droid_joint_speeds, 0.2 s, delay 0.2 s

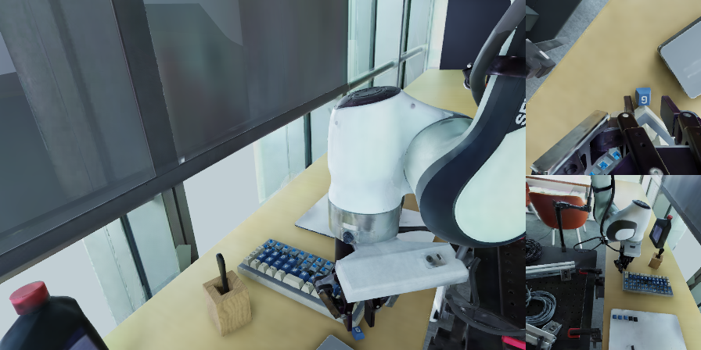R joints 23 34 0 -131 -2 165 71, 466 202 34, 0 0 -100, 72 69 0, 32. Camera 352 557 450, 56 -72 -41, -81 -57 -9

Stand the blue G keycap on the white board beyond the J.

[0.01, 0.09, 0.00, 0.03, 0.00, 0.06, 0.01, 0.63]
